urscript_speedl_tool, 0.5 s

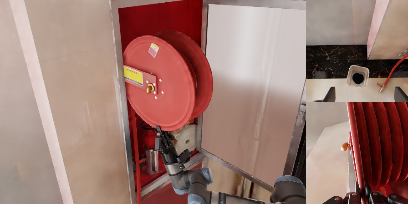R 6 625 999, -30 -91 30, 60 6 80, 11. L -314 1030 587, -28 89 35, 78 0 62, 87. Camera 2069, -2 44 90, 100 4 0

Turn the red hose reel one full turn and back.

speedl(in_tool([-0.011, -0.003, 0.014, 0.00, 0.02, 0.00]), a=5) # right
rq_move(182) # right
speedl(in_tool([0.000, 0.000, 0.000, 0.00, 0.00, 0.00]), a=5) # left
rq_move(0) # left
